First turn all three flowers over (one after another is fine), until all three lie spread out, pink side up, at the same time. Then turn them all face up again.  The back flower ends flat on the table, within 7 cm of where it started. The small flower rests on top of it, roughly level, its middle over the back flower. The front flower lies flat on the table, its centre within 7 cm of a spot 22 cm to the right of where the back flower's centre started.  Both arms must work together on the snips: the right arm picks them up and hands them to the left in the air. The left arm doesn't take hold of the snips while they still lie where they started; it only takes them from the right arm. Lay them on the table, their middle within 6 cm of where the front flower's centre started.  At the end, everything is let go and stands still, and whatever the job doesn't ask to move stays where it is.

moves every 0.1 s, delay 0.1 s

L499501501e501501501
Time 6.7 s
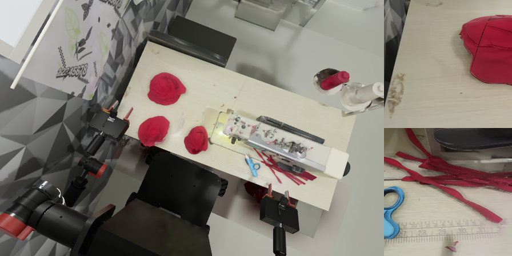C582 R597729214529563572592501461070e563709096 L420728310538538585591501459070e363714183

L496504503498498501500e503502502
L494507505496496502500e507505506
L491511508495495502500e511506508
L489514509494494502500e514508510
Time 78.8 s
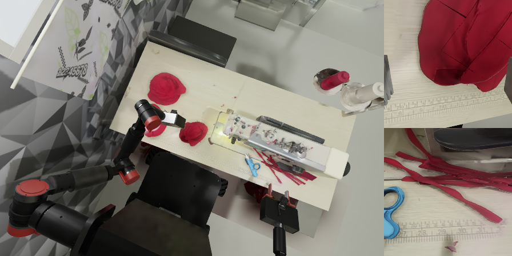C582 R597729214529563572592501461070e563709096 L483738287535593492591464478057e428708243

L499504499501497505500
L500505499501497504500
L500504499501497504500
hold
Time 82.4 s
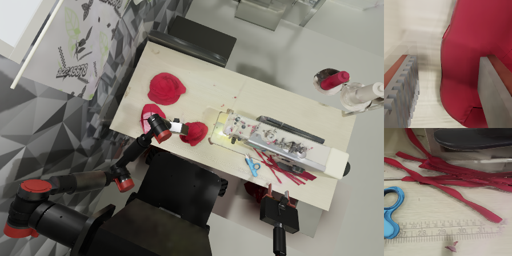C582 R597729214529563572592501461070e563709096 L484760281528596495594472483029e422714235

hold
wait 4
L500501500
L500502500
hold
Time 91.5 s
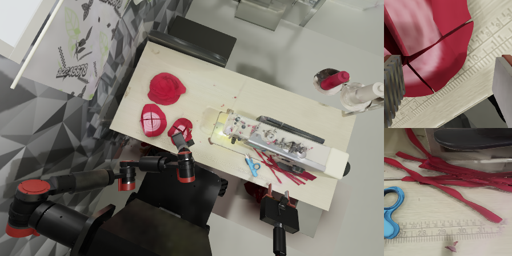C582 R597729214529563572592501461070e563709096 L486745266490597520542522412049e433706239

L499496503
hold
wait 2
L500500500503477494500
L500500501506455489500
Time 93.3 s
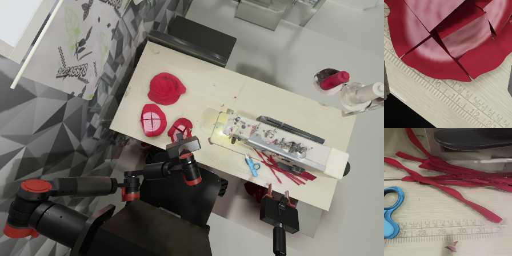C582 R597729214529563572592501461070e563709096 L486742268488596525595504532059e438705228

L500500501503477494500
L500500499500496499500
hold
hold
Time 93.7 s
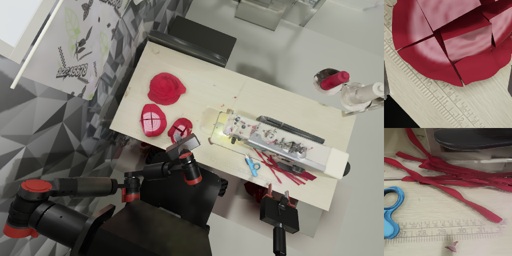C582 R597729214529563572592501461070e563709096 L486742268488596525587498550059e439705228

L498502507501497500500e499500504
L491506525502489501500e499498515
L481508547503480502500e498494528
L473507565504472501500e497489539
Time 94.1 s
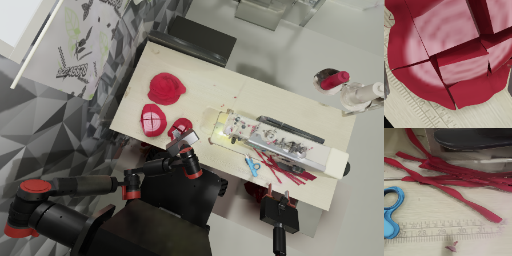C582 R597729214529563572592501461070e563709096 L483744276484596525580498560059e438704232

L467504574504466499500e496484545
L465498575504463497500e495479548
L466493569503464495500e495476545
L471490558502468494500e495476538
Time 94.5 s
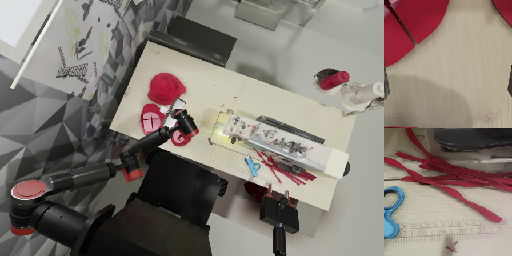C582 R597729214529563572592501461070e563709096 L468745306475595518539493592059e436698250

L479489542502474494500e496479529
L488492524501485496500e497488517
L496496509500495498500e499495506
L499499502
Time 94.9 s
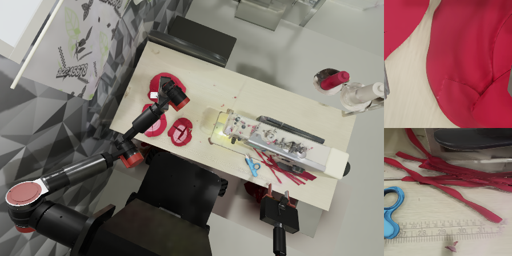C582 R597729214529563572592501461070e563709096 L460742321476596512507490599059e435690261

hold
hold
hold
L501514498500500500482
L501525497501500500482
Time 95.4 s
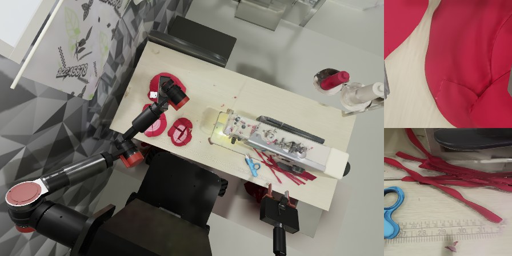C582 R597729214529563572592501461070e563709096 L460743322477597512507489599054e434690261

L500524496500500500491
L500513497
L500511499500500500490
L500513499500500500490
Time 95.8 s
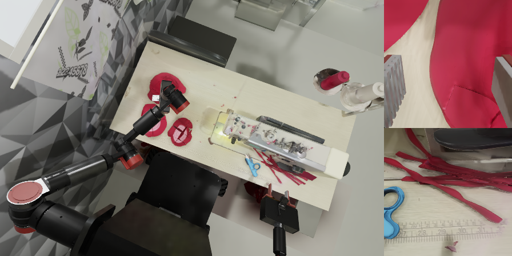C582 R597729214529563572592501461070e563709096 L461751320478597512507489599040e434693259

L500512499500500501495
L500510500
L500508499
L500506499
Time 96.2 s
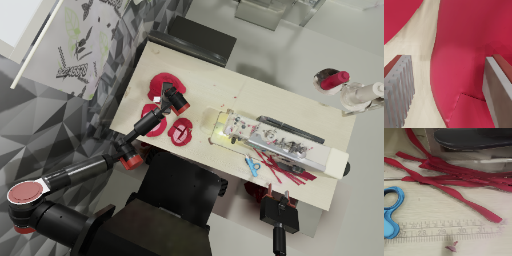C582 R597729214529563572592501461070e563709096 L461756320477597512507489599033e433694258

L500505500
L499505500
L499505500
L500505500
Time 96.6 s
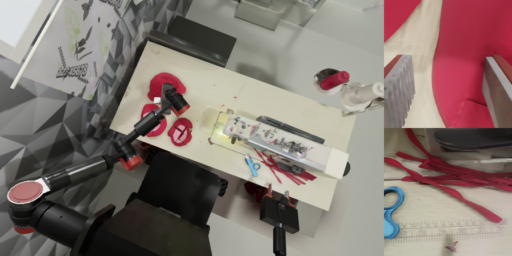C582 R597729214529563572592501461070e563709096 L461758320477597512507489599033e433694258

L500504500
hold
hold
hold
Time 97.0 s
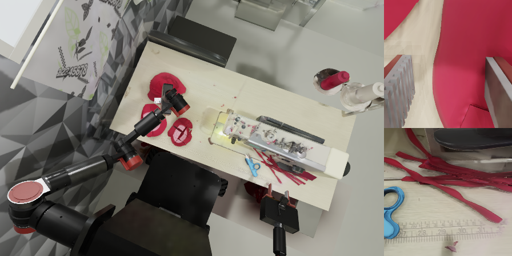C582 R597729214529563572592501461070e563709096 L461759320477597512507489599033e433695258

hold
L500501499
L500502499
L500503499
L500502500
L500502500
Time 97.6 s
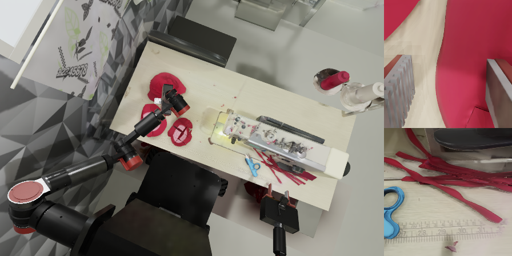C582 R597729214529563572592501461070e563709096 L461760319477597512507489599033e433695258

L500502500
L500500500
hold
hold
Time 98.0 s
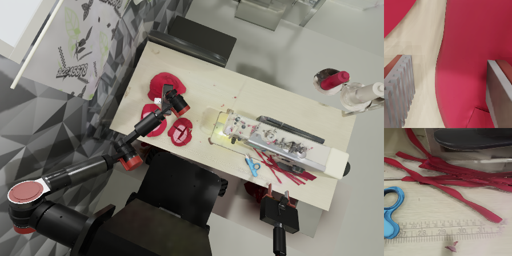C582 R597729214529563572592501461070e563709096 L461761320477596512507489599033e433695258

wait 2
L500499500
L500499500500500500467
L500500500500500500467
L500500500500500500477
L500500500500500499489
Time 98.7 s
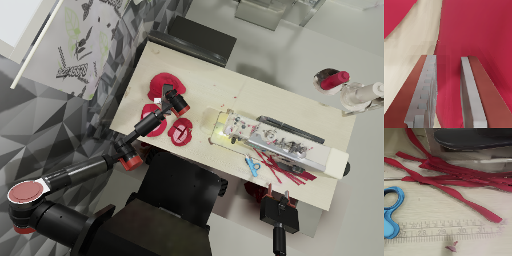C582 R597729214529563572592501461070e563709096 L461760320476596513507489599010e433695258

L500500500500500500492
L500500500500500500492
L500500500500500500492
hold
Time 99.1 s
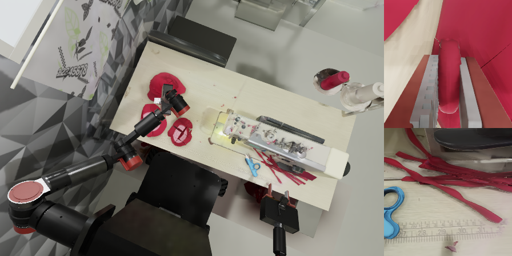C582 R597729214529563572592501461070e563709096 L461760320477596513507489599009e433695258

hold
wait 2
L501480513501504499492
L501461526503509499492
L502455531505510499492
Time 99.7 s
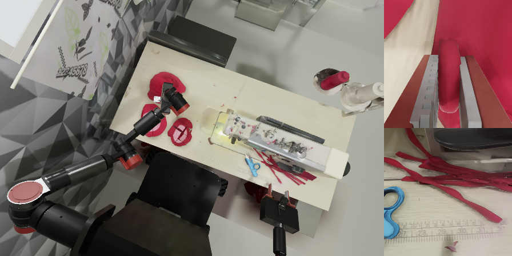C582 R597729214529563572592501461070e563709096 L461755323478597514512489599009e432693260

L502456530504509499492
L502456530504509499492
L502455530505510499492
L501461528504509499492
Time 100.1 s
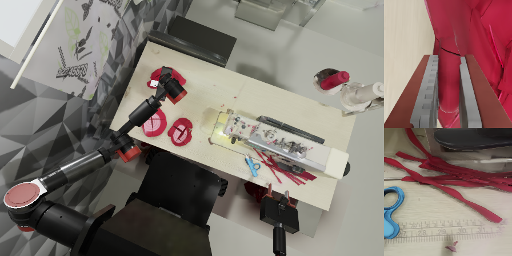C582 R597729214529563572592501461070e563709096 L462736336482596523526482595009e432686267

L500466527504508498492
L499471524504508498492
L498476522504507499492
L498477522503507499492
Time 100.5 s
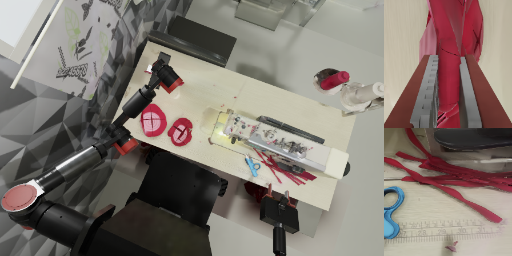C582 R597729214529563572592501461070e563709096 L462722347487594531538476589009e430679274

L499477522503507498492
L495483515501511501492
L491489508498516504492
L490494503497516505492
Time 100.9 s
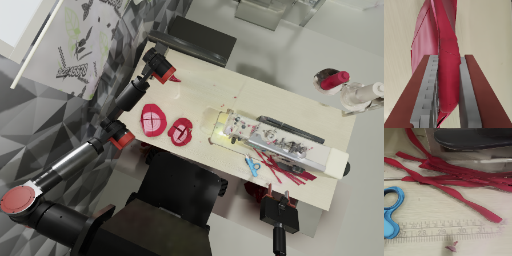C582 R597729214529563572592501461070e563709096 L460714354492594534552474581009e427675278

L491497501496516505492
L491499499496516505492
L490498499497515506492
L490498499497516506492
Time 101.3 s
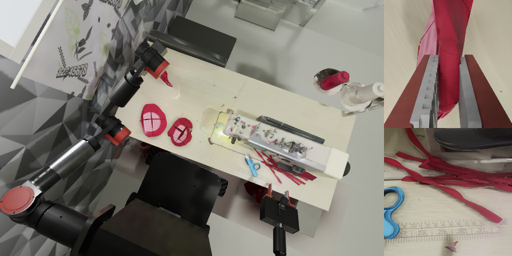C582 R597729214529563572592501461070e563709096 L456713354493595531575485564009e423673281

L491499499497516506492
L491499499498516506492
L492499498498516506492
L492498498499516506492
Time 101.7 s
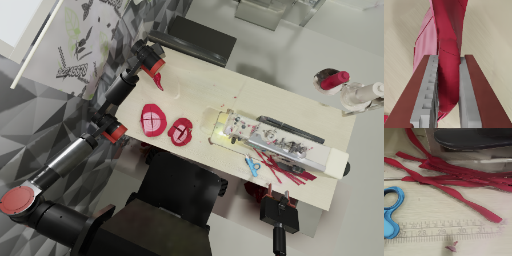C582 R597729214529563572592501461070e563709096 L452712354492595530589493546009e420673283

L491499498500517505492
L491500498500517504492
L492500497500516504492
L492499497501516503492
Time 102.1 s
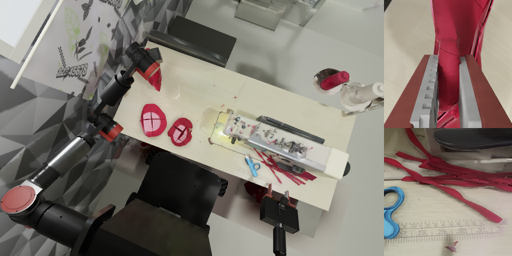C582 R597729214529563572592501461070e563709096 L449711353493595532598501521009e414676284

L492499497501517503492
L492500497501517503492
L492500497502517502492
L492500496502517502492
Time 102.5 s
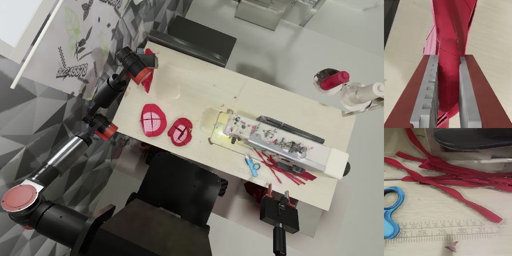C582 R597729214529563572592501461070e563709096 L446711352497594535600505494009e408680284

L492500496502517502492
L493501496502517502492
L493503495502517502492
L504511493501511502492
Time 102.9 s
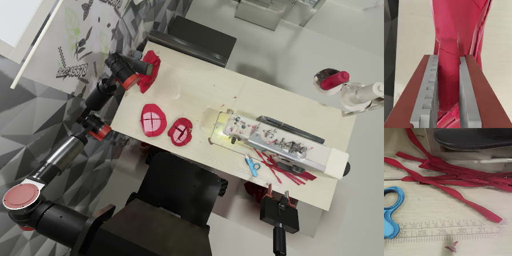C582 R597729214529563572592501461070e563709096 L443711350504592538594509468009e400685284

L515519491500505501492
L525514488
L530507486
L532505486
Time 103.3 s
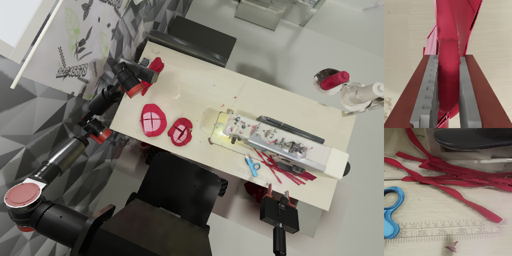C582 R597729214529563572592501461070e563709096 L450716345506593537591510460009e400688282

L518503493
L517506493
L525511489
L530513487
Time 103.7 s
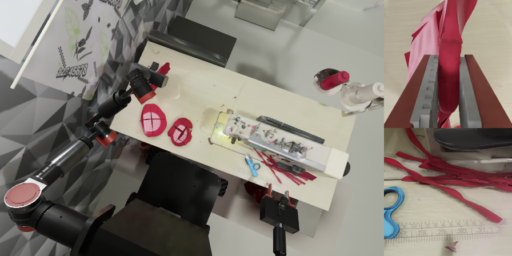C582 R597729214529563572592501461070e563709096 L460719341506592538591510461009e407688280

L519508492
L517511493
L522518490
L526521488
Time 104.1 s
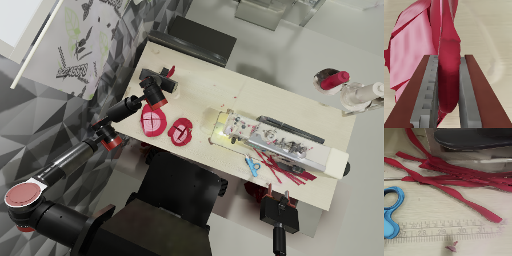C582 R597729214529563572592501461070e563709096 L469724337506592538591510461009e413690277

L516513493
L514514494
L519522492
L522525490
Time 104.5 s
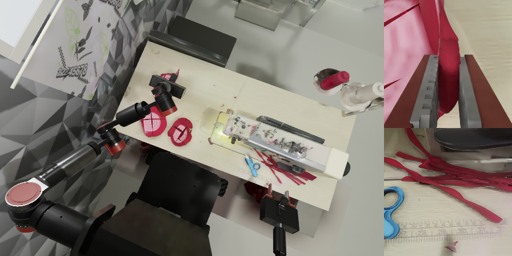C582 R597729214529563572592501461070e563709096 L478731334506592538591510461009e417691274

L514515493
L512517494
L516525494
L517527492
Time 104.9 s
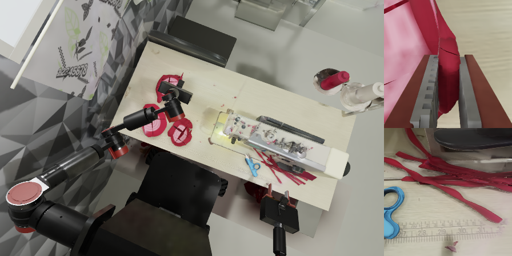C582 R597729214529563572592501461070e563709096 L485741331507592538591510461009e421693270

L511517495
L508515496
L507516497
L506514497
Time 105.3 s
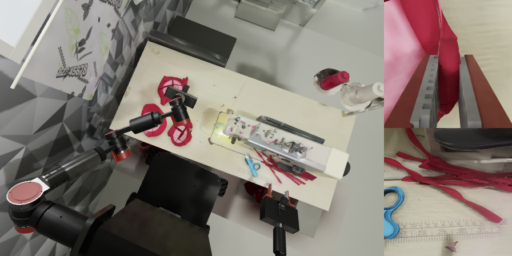C582 R597729214529563572592501461070e563709096 L490749329507592538591510460009e424693268

L505512498
L504510498
L503507498
L503506499
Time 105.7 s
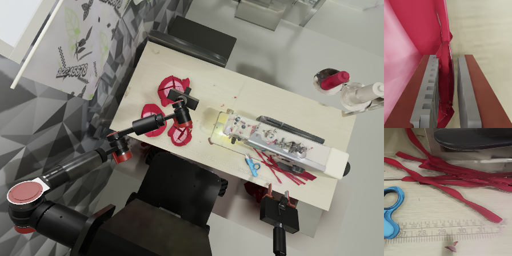C582 R597729214529563572592501461070e563709096 L492754328507592538591510460009e425694266

L502505499
L502504499
L502504499
L502504499
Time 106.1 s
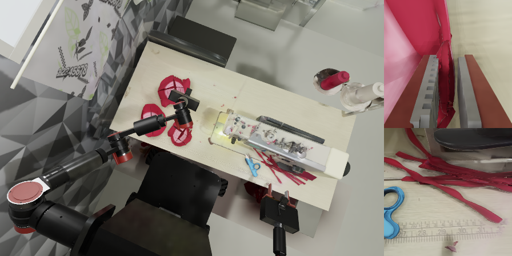C582 R597729214529563572592501461070e563709096 L493756327507592538591510460009e426694266

L502504499
L501503500
hold
hold
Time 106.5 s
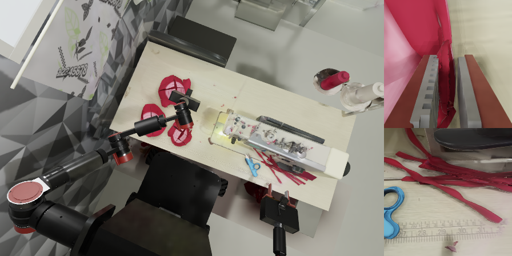C582 R597729214529563572592501461070e563709096 L493757327507592538591510460009e426694266

hold
hold
L500500500500500500514
L500500500500500500508
hold
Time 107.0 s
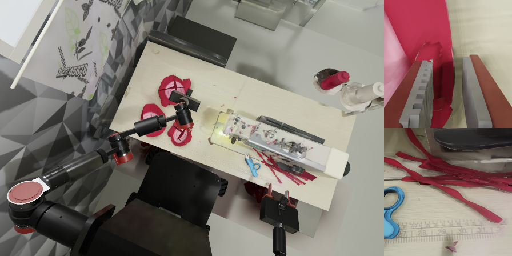C582 R597729214529563572592501461070e563709096 L493757327507592538591510460016e426694265

hold
hold
hold
hold
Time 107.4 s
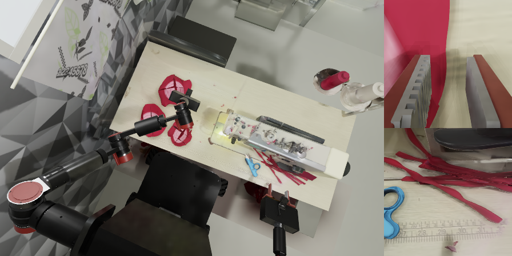C582 R597729214529563572592501461070e563709096 L493757327507592538591510460017e427694266

L502487498500500500509
L504473497500500500509
L493474497501500500536
L480479496501500500533
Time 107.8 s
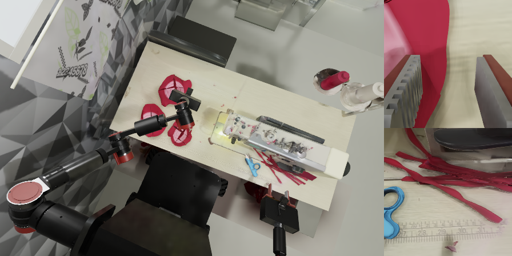C582 R597729214529563572592501461070e563709096 L494750326507592538591510461031e427693266

L485492497500500501523
L496500500500500501510
hold
hold
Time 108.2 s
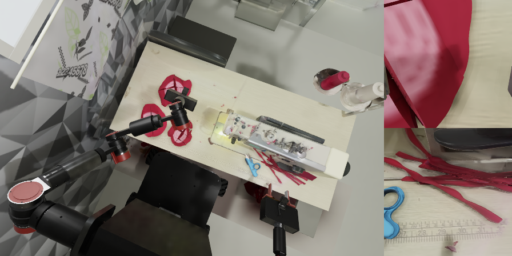C582 R597729214529563572592501461070e563709096 L489747326506592539591511461059e423695267

hold
L504509502499507500485
L507517505498513501485
L503512504499509501492
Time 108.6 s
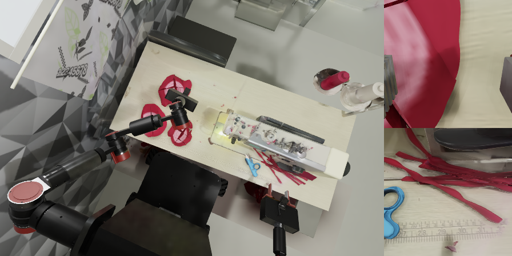C582 R597729214529563572592501461070e563709096 L491749326509592537588511454048e423695267

L502509503499505500487
L502512502499504500488
L502510501500503500494
L501508501500503500500
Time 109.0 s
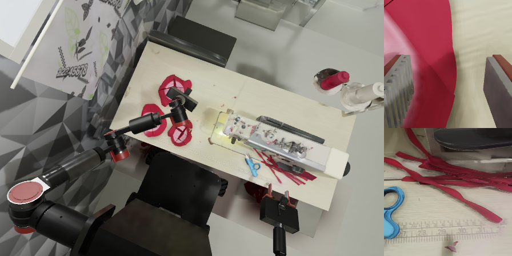C582 R597729214529563572592501461070e563709096 L492754327511593535584510446034e422695268

L500507501
L500506501499502500500
L501505501
L501505501500501500500
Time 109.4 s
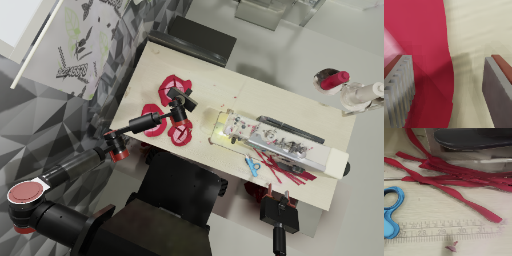C582 R597729214529563572592501461070e563709096 L492757328512593534582510443033e421695268

L501505500500502500500
L500504500
L500503501
hold
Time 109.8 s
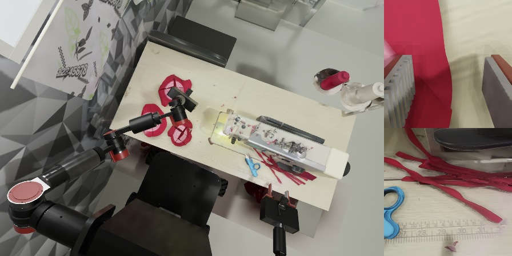C582 R597729214529563572592501461070e563709096 L493758328513593534581510442033e421695268

hold
hold
hold
L500501500500501501500
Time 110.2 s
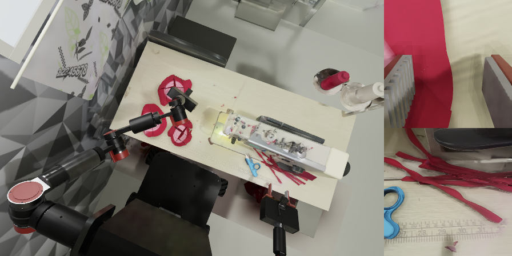C582 R597729214529563572592501461070e563709096 L492759328513593534581510442033e421695268

L499502500
L499502500
L500502500
L500503500
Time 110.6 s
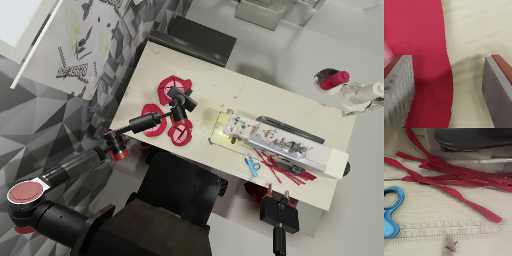C582 R597729214529563572592501461070e563709096 L492759328513593534580510441033e421695268

L500503500
L500500500
hold
hold
